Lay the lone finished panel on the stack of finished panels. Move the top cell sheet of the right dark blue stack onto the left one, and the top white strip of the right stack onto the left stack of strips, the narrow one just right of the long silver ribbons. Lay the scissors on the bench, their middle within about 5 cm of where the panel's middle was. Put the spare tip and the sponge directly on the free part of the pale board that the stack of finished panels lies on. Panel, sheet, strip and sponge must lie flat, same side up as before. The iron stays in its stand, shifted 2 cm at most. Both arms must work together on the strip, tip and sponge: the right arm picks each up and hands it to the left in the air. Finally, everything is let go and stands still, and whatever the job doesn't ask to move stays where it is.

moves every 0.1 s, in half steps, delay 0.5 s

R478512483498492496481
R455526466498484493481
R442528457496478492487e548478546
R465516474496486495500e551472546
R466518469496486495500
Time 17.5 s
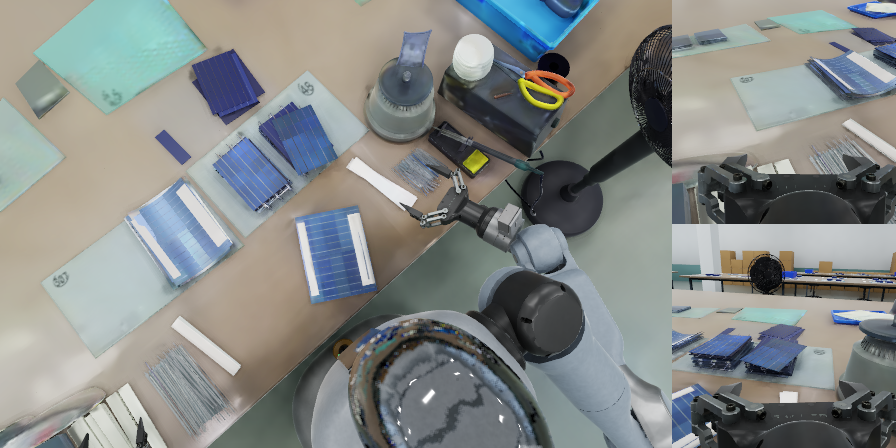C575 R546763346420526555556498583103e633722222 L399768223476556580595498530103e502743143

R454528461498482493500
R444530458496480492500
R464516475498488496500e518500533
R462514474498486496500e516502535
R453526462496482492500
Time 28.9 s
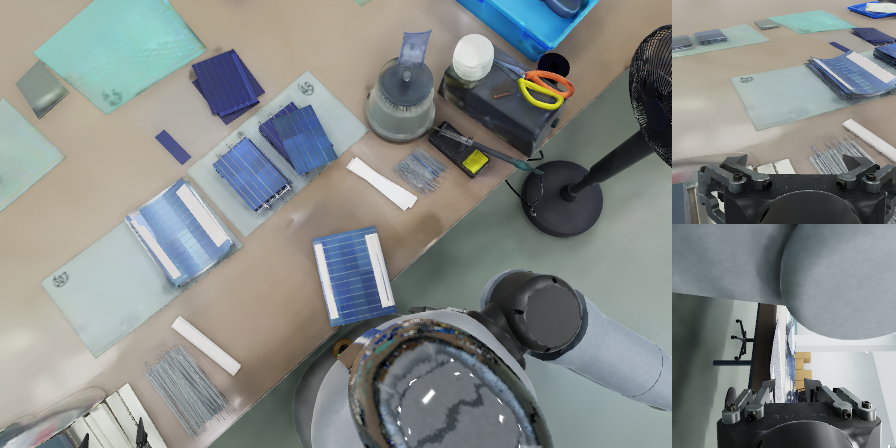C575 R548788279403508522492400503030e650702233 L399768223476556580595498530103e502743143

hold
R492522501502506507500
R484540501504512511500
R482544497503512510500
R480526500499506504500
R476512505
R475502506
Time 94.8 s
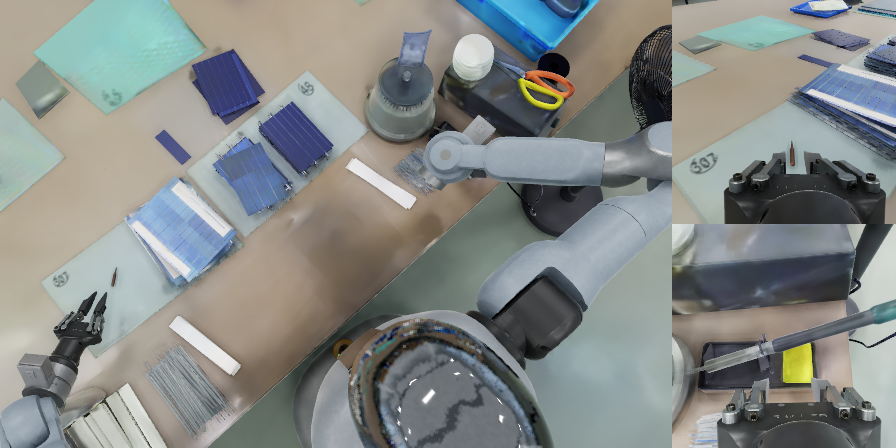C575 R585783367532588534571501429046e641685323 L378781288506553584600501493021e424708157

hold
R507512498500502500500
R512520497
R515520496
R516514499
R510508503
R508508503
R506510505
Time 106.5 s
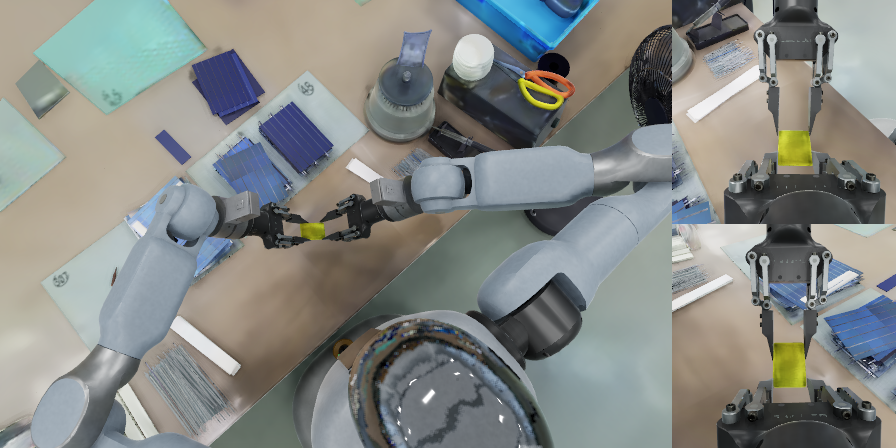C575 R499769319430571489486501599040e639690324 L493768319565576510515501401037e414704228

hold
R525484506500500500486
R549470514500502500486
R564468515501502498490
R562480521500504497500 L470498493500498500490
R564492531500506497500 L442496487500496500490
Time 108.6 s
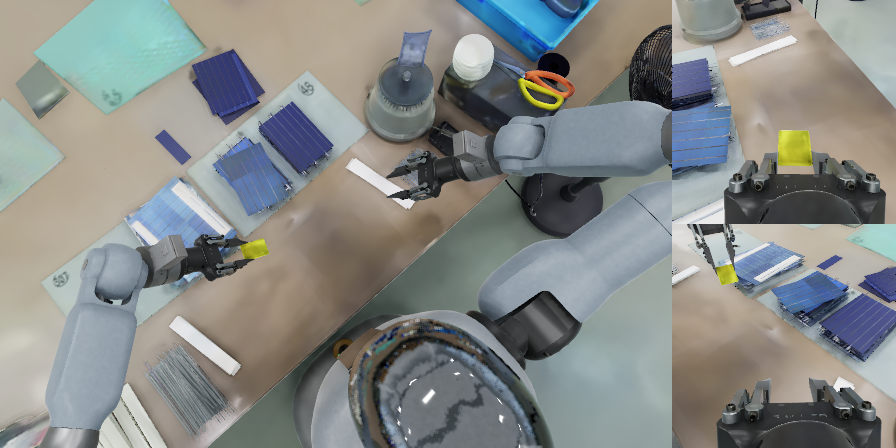C575 R536759342430571499500501600042e634633314 L460770308562572531541504409037e409700196

R551492536500508500500 L450506477504482495490
R564492545501508498500 L432510467504478495490
R542498531501506498500 L460508480501486498490
R540496530501506498500 L460506483501486498490
R551494536500508500500 L450504477505482496490
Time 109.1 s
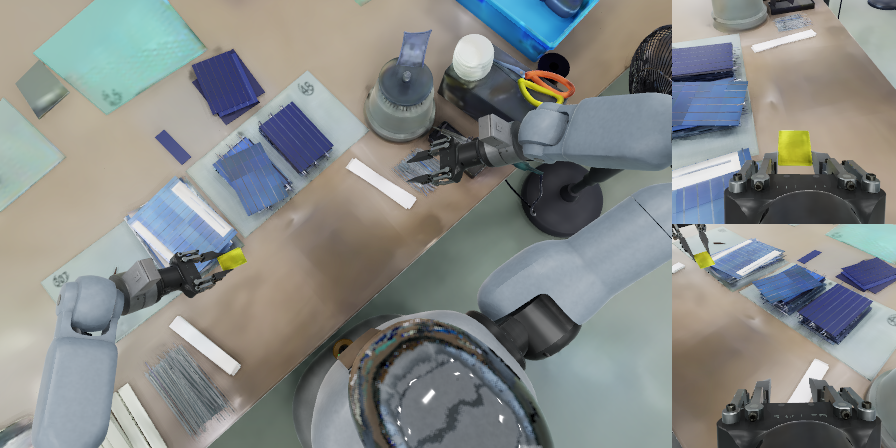C575 R548756351429570503506502600042e632628311 L447771302559569543555505417037e411700183

R564494548501510498500 L431510466504478495490
R543498530 L458506479502488497490
R541500528500506500500 L459506482501488498490
R551498536500506500500e516512492 L447504478502482497490
R564500545500508497500e520516490 L430510467502476497490e517498460
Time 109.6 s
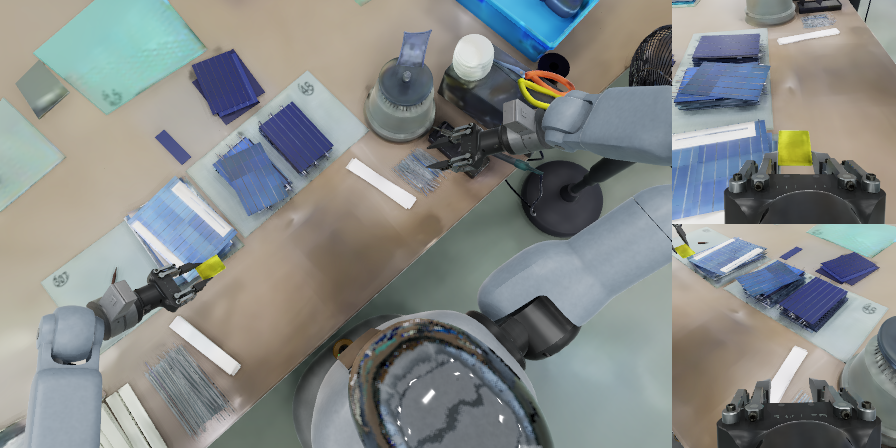C575 R559754359429570507511501599042e631626309 L435772297553566553566506425037e413698174

R540500530500506500500 L457508480502486497490e512504477
R541502528500508500500 L460508480502488497490
R549504532500508500500 L447506478505482496490
R563504542500510500500 L430512467502476497490
R540504527500506500500 L457508478501486498490
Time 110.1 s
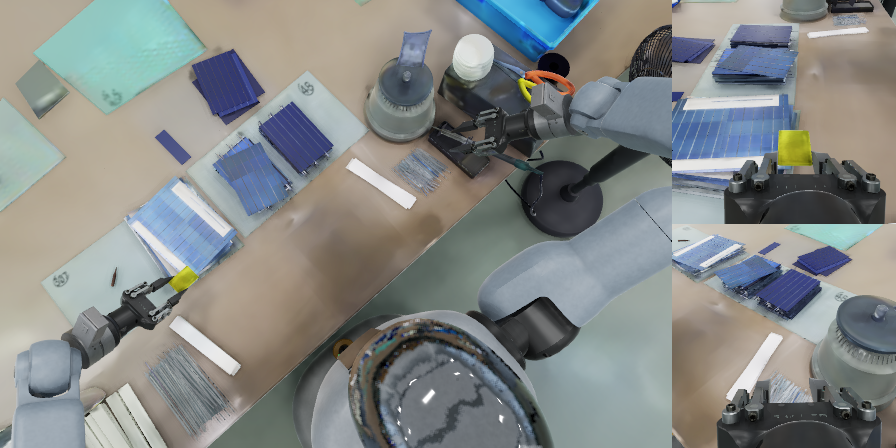C575 R572753368431571512517501599042e633627308 L419774290546563563578505438037e416695165

R542504527500506500500e516518495 L460504480502488497490
R549506532500508500500e521524496 L445504476504482495490
R566508542500510500500 L426512465502478497490
R541504526500506500500 L456508479501486498490
R542506527500508497500 L457508480501486498490
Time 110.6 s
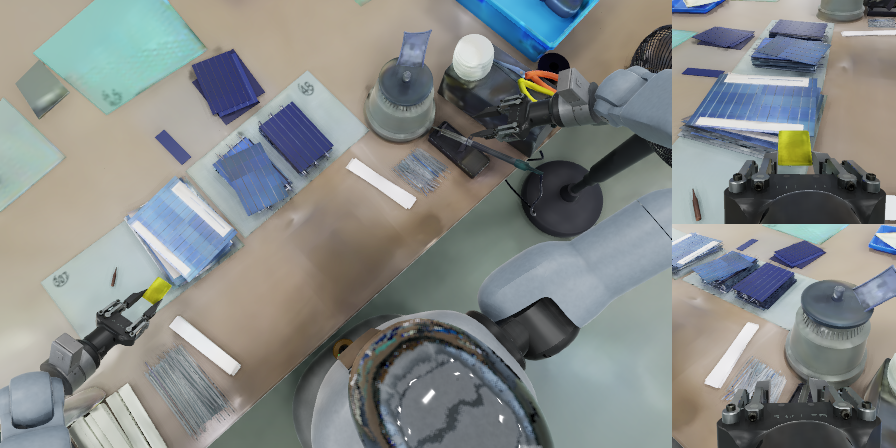C575 R583753376431571516523501597042e635630308 L408775285538560570586505449037e418694160

R550508533500508500500 L445506476504482495490
R564512541500510500500 L429510464502478497490
R542508527500506500500 L455508476501486498490e508506489
R542506527498506499500 L462510481501488498490e506510492
R552508534500508500500e516530502 L453514482502484497490
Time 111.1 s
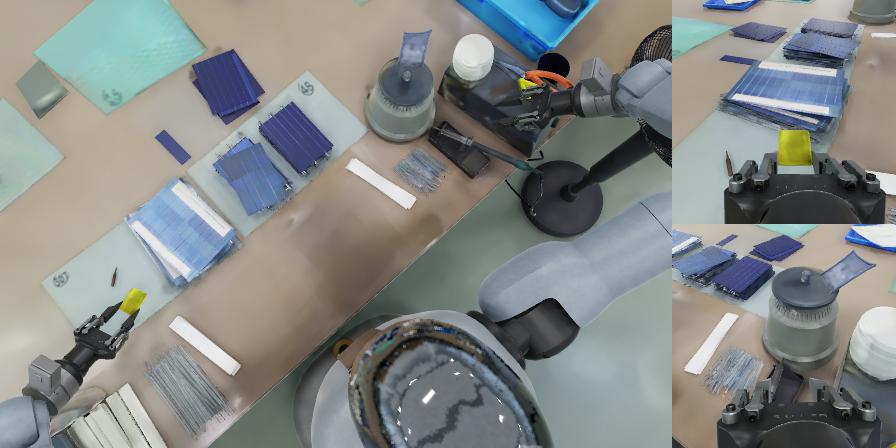C575 R595754384432571520529501596042e638635309 L395776280529557577593503462037e419693157

R566512539501512498500e516536505 L439518474502480497490
R541508526500508500500 L462510484504488498490
R541506526498506499500 L482524501501494498490
R552510534498508499500 L490538517501494498490
R567510540500510500500 L489548522501494498490
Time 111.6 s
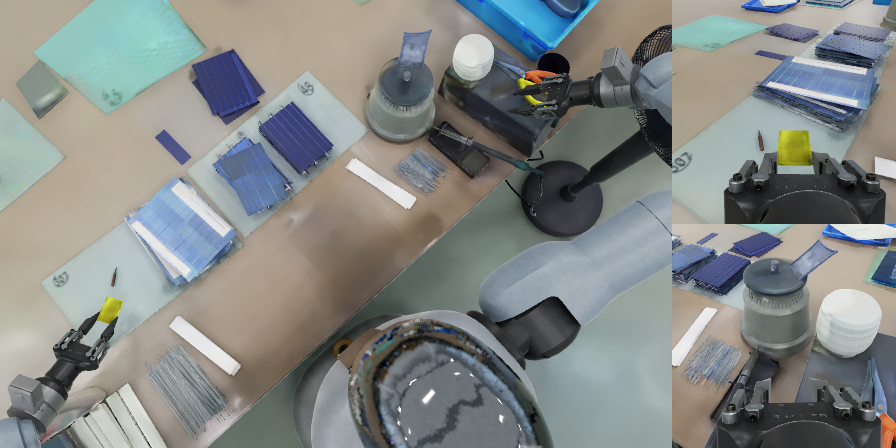C575 R606755391433571524535501594042e640639311 L383779274520555581597501475037e420694156

R544508525500506500500 L491532508
R545508526500506497500 L495528506
R552508534500508500500 L498532509
R564510541500512500500 L505540514
R544508525500508497500 L502526507
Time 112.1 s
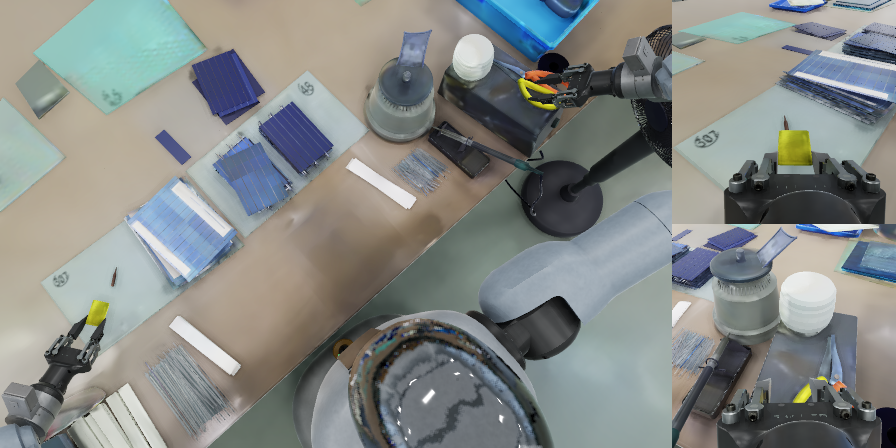C575 R619757399435570529541501591042e642646313 L376785275514553583599500483037e420698158

R517504510 L498510499
hold
R498504499 L498500499500500500518
R498504499 L498500499500500500518
R498504499 L500500500500500500514
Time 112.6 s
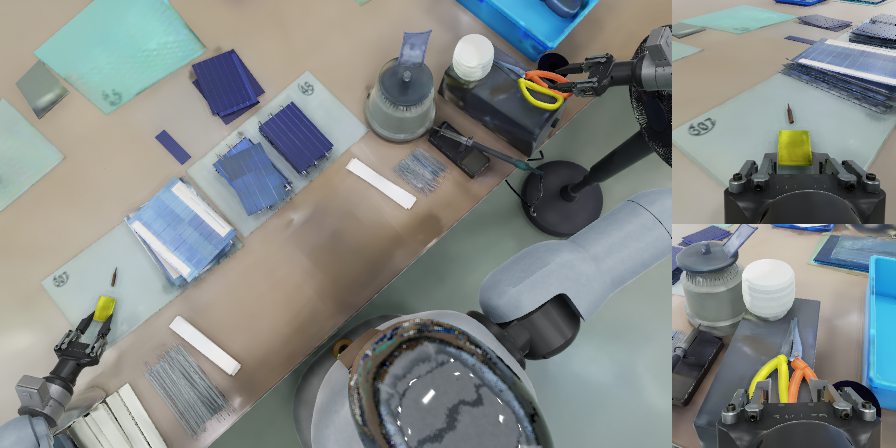C575 R631758407438571533547501588042e643653316 L376793278514553583599500483037e419703162

hold
hold
hold
hold
hold
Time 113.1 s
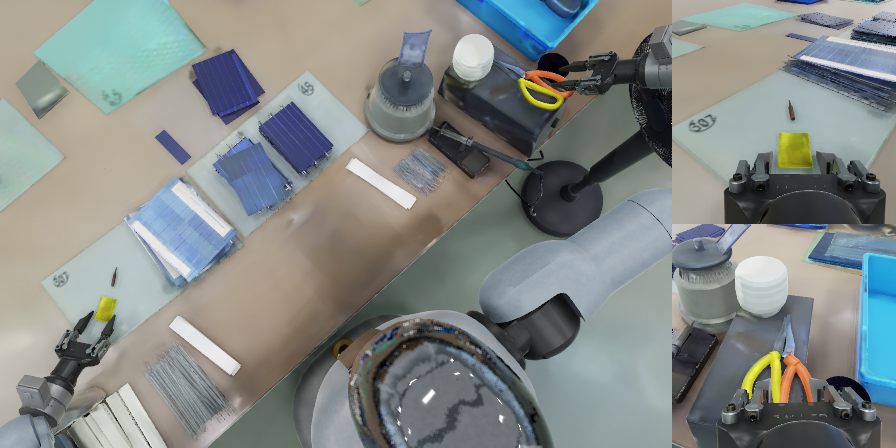C575 R631758407438571533547500588042e643654316 L376793278514553583599500484053e419702161

hold
L498480489
L497464478
L494460475
L500478490e508492483
L502482494e507496488
L503484490
L497482488
L497486490
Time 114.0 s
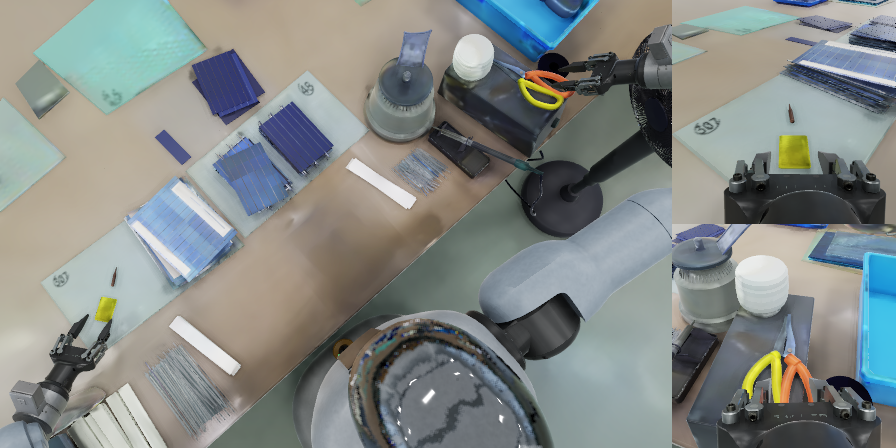C575 R631758407438571533547501588042e643654316 L375787274513553583599501484053e420700159

L500488493
L500490493
L500490493
L499492494
L499490494
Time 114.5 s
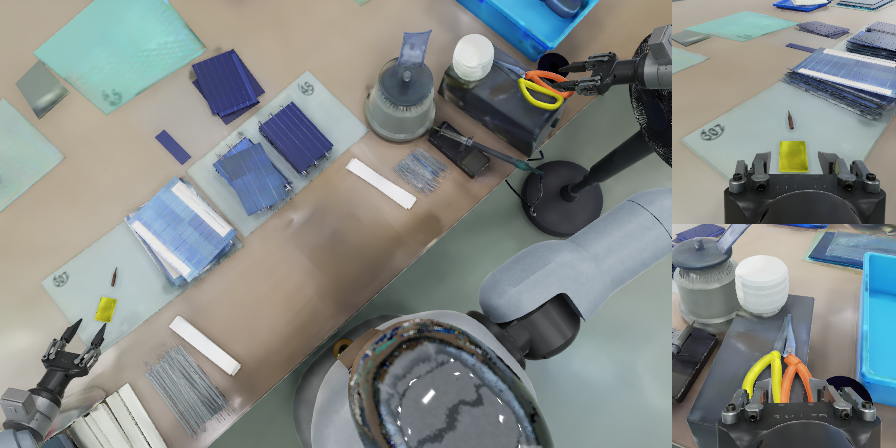C575 R631758407438571533547501588042e643654316 L375783272514553584599501483053e421697156

L501494496
L500496497
hold
hold
hold
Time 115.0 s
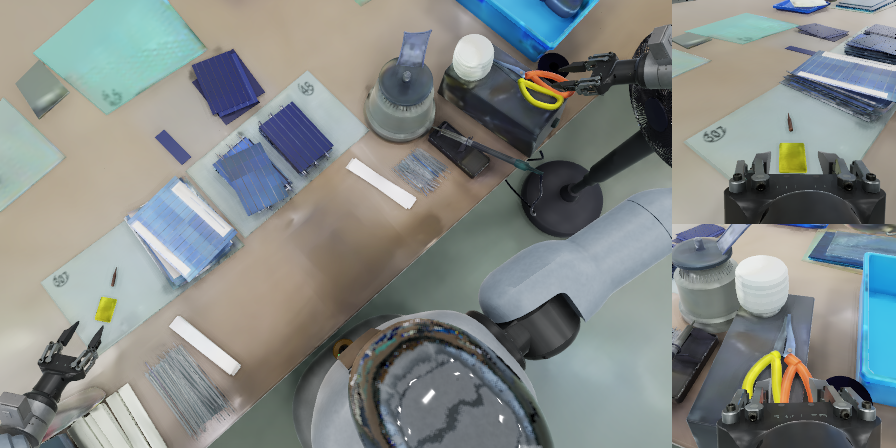C575 R631758407438571533547501588042e643654316 L375780271514553583599501483053e421695155

R496514499
R490526497
R486528495
R491522496
R495518496
R495516496
R495514496
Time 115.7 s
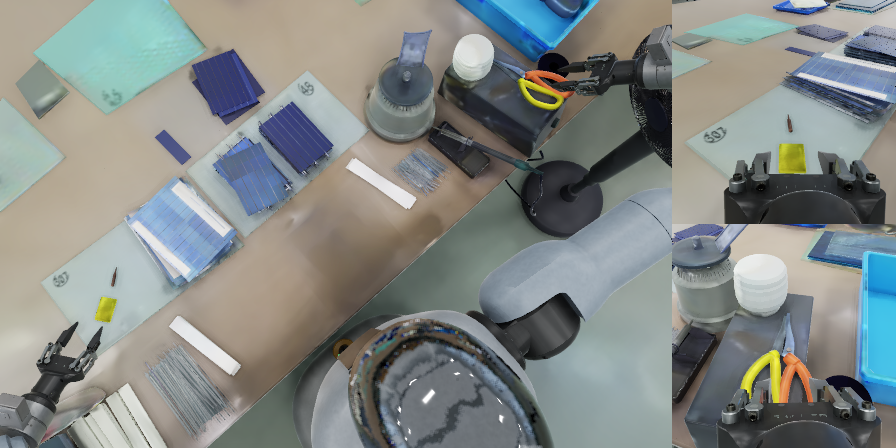C575 R630761407438571533548501588042e643655317 L375780270514553583599500484053e421695155

R495514496
R495514496
R497512498
R498504499
hold
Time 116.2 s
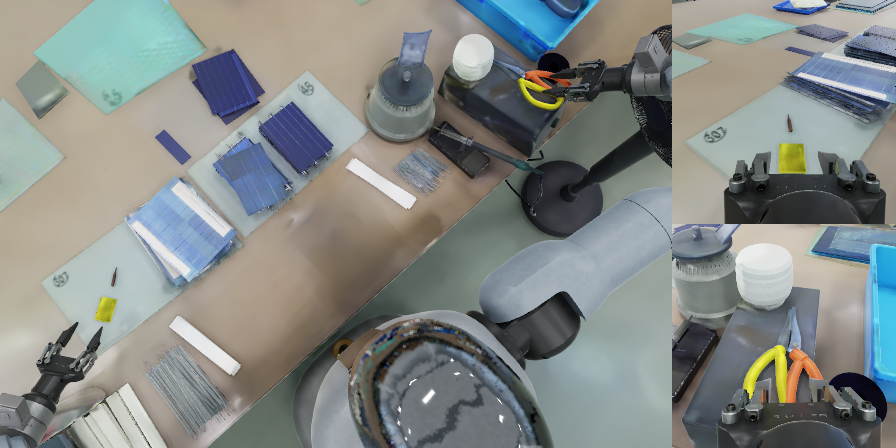C575 R628765406438571533548501588042e643657318 L375780270514553583599500484053e421695155

hold
hold
hold
hold
R503500500500498500460
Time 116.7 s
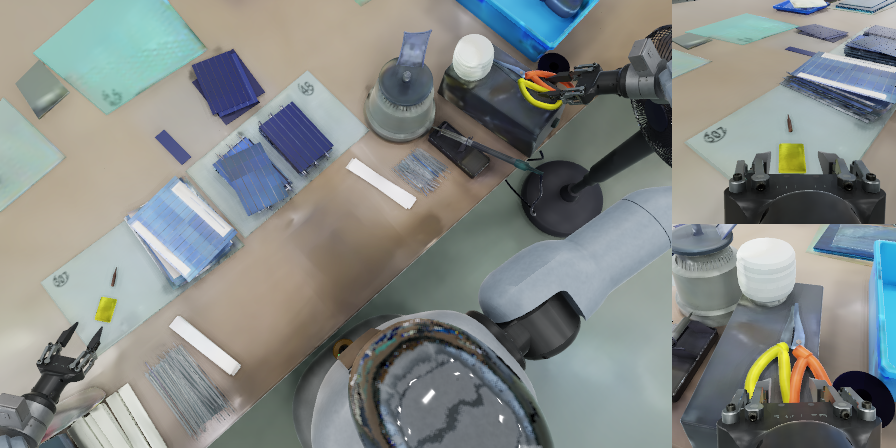C575 R627767406438571533547501588042e643658318 L375780270514553583599500484053e421695155

R503500500500498500460
R502500501500500500470
R498502499499500502479
R498502499499500502479
R500502500500500500479
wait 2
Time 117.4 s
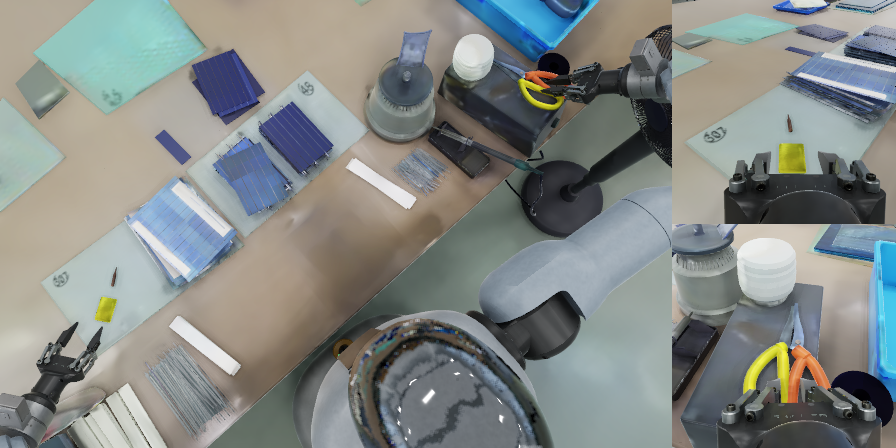C575 R627767406438571533547501588021e643658318 L375780270514553583599500484053e421695155

hold
hold
R508466476
R518432453
R504434445
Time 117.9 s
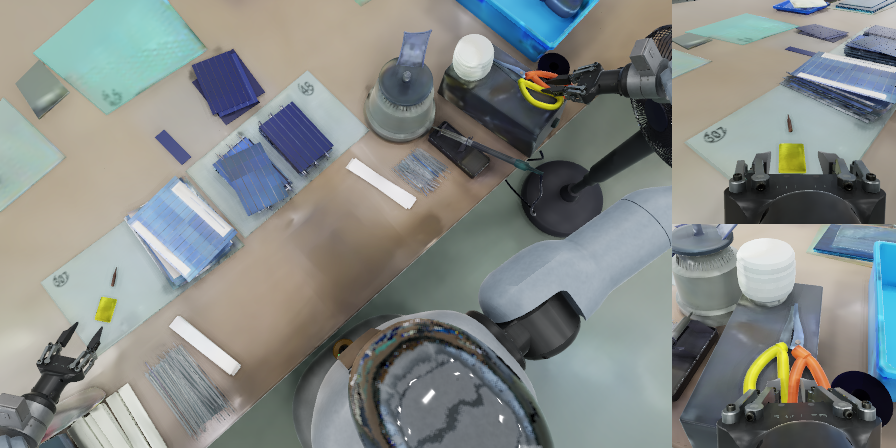C575 R627766405437571532547501588021e642654316 L375780270514553583599500484053e421695155

R476462442
R462486447
R456490455
R447492460
R435494456e498464469
R456494475e505482474
R458492476
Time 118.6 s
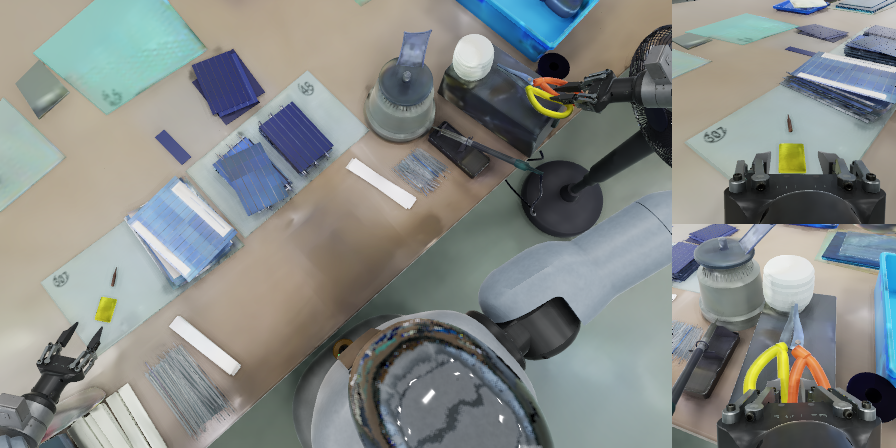C575 R625757392438571533547501588021e642642310 L375780270514553583599500484053e421695155

R453492470
R437492458
R458494473
R458494473e504490478
R451496468e503486472
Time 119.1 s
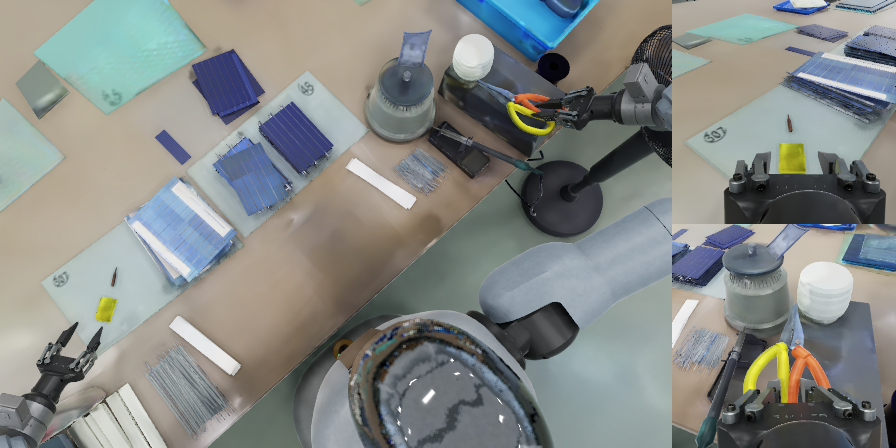C575 R615757385438571533547501588021e641635305 L375780270514553583599500484053e421695155

R436494459500498503490
R435500456500496503490
R437502460502494501490
R437504458
R438504459500494500490
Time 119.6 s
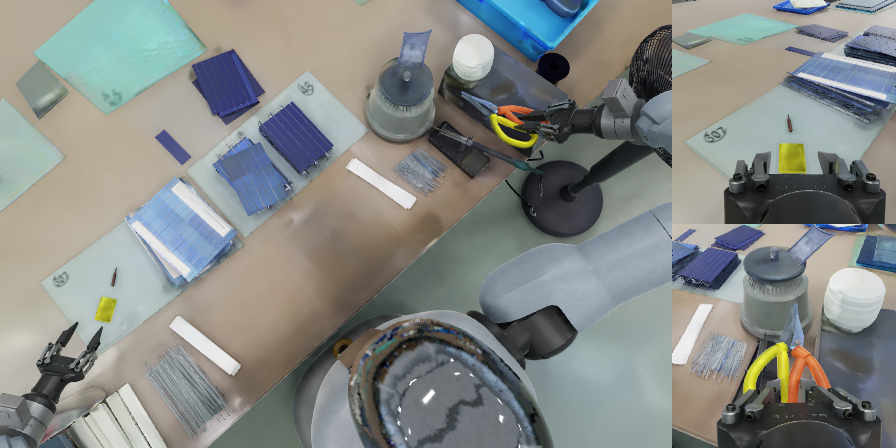C575 R601757375438571532547501588021e639630301 L375780270514553583599500484053e421695155

R438508456499492502490
R438510459502492501490e505504496
R438514459500492500490e507508500
R436514459499490502490
R434514461500490503490
